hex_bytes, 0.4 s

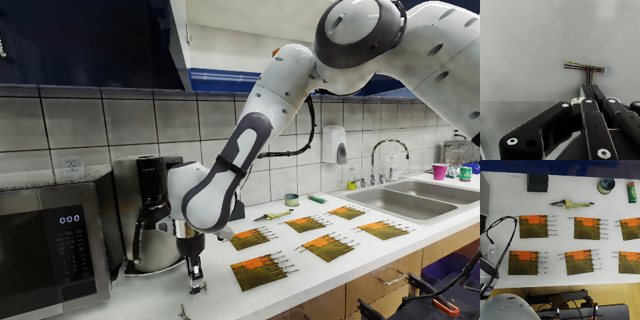R -144 411 481, 0 100 0, 40 0 -92, 5. Camera 424, -1 13 99, 100 5 0

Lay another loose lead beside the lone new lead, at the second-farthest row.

7F98056FC800800800FFF
